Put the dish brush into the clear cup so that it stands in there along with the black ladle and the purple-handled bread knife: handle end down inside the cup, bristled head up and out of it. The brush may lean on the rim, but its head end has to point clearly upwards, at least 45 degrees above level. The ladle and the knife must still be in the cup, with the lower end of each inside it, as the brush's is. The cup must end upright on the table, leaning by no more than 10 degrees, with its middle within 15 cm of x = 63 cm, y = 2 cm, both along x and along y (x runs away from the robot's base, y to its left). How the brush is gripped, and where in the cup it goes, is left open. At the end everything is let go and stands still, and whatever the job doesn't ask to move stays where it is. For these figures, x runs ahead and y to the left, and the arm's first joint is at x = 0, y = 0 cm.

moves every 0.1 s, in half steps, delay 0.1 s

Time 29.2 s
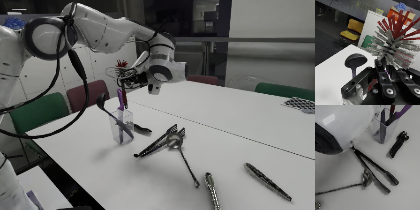C524 R455566483412517544537465586014e428506389

R508488503497498515490
R507480501497498511490
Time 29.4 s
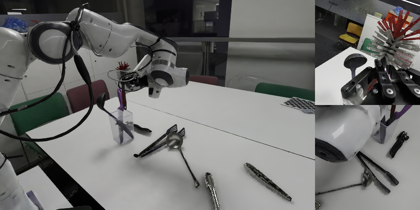C524 R455567484411514544538466586014e430509389

R504480500496500509490
R504482500493500508490
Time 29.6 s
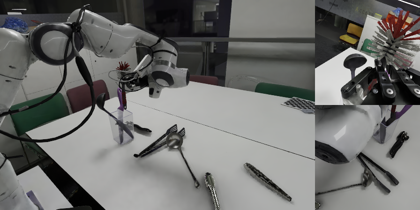C524 R455567484411513544538465586014e430509390

R504484498493500508490
R504488498495500507490
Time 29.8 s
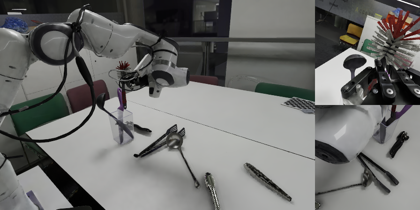C524 R455566484411513544538466586013e431509389

R504492498497500506490
hold
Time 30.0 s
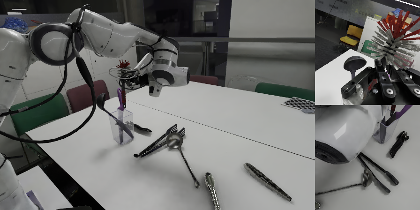C524 R456565484411512544538468587013e431509389

hold
hold
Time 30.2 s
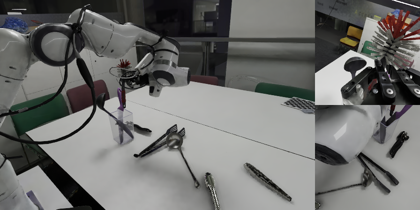C524 R456564483411511544539469587013e431510389

hold
hold
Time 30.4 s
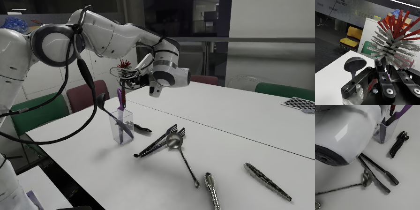C524 R456565484411510544539469587013e432510389

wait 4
R498508501
R498516501
R500540504
R499562507
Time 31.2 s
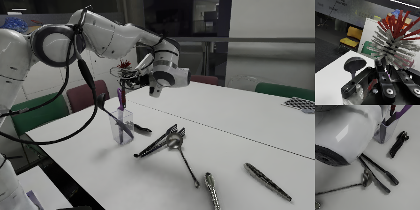C524 R456565484411510544539470587013e432510389

R498586510500500500490
R500604513
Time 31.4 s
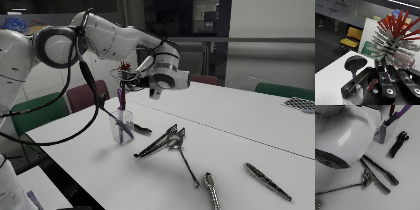C524 R456568484410509544540471587013e433512390

R499614516
R498618519501500493490
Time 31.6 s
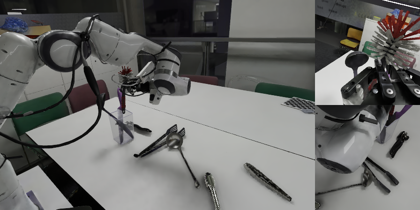C524 R456575484410507544540472587013e434515391

R498618517498498492490
R495618516498498492490
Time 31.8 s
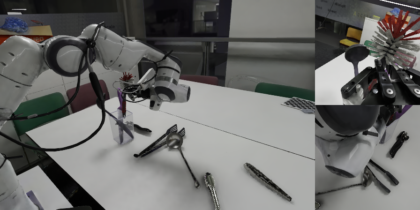C524 R456582485411507544541473587013e436519393

R494614514497498490490
R494612514497496490490
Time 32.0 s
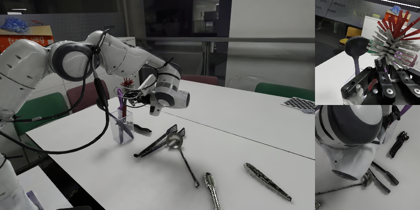C524 R455590486411506545542475587014e438523394

R495602512497496490490
R494592510497496490490
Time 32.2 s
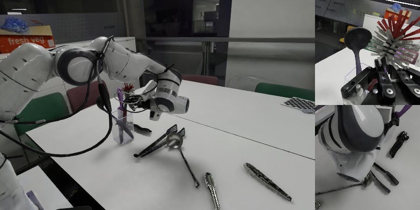C524 R455597487411507545542476588014e439526396

R495578507497496490490
R494566505498496488490
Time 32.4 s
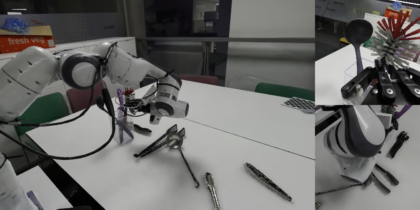C524 R454602488411507544542478588014e440530397

R496552505498496488490
R496540502500496487490
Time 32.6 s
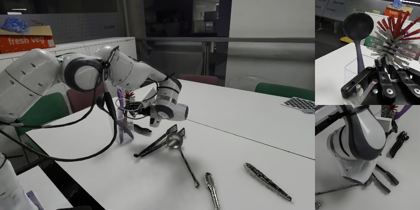C524 R454606489411507544542479588014e441532398

R498530501501496488490
R497526499501496488490
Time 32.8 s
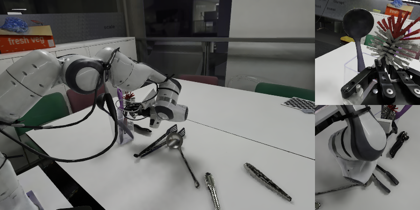C524 R454607489411507544542479588014e441533398

R499522498501496488490
R499522498501496488490
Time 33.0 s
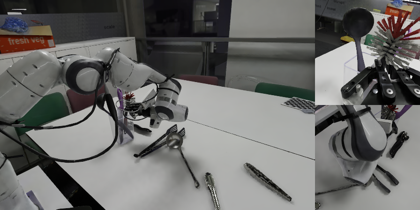C524 R454608489411508544542479588014e441533398

R497522499501496488490
R496522497502496490490
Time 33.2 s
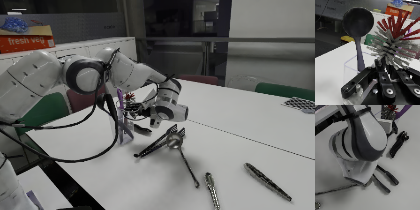C524 R454608489410508544541479589014e441533398

R497518499502498490490
R497512499502498495490
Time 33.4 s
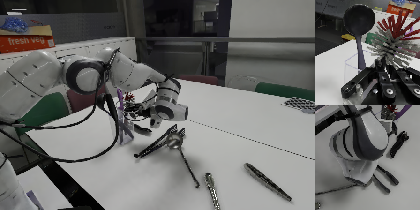C524 R454609489410510543540478589014e441534399

R498506501
hold
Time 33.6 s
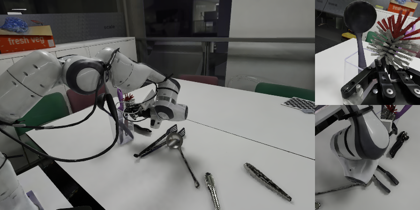C524 R453610489410511542539477589014e440534399

hold
hold
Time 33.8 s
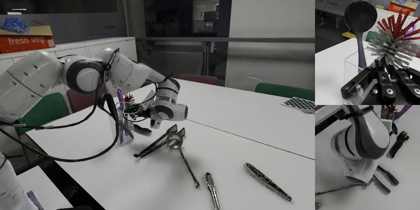C524 R453611489410512542539476589014e440534399

hold
R502498499500502500522
R502498499500502500522
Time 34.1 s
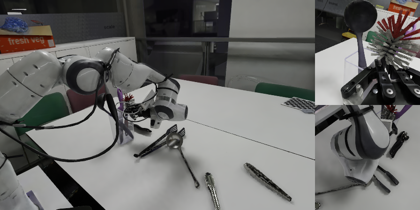C524 R453611489410512542539476589014e440534399

R507498496500500500522
R510498493500500500513
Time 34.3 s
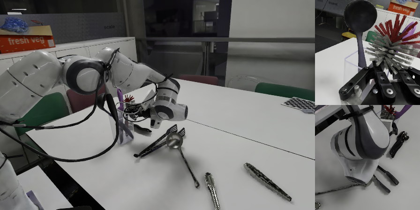C524 R453611489410512542539476589027e440534399

R525496487
R539494480
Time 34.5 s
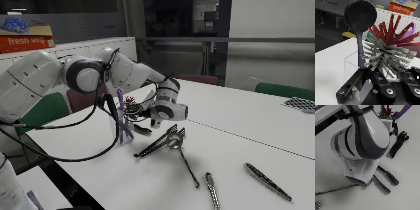C524 R454610489410512543539476589036e441534399

R564488467
R581484456
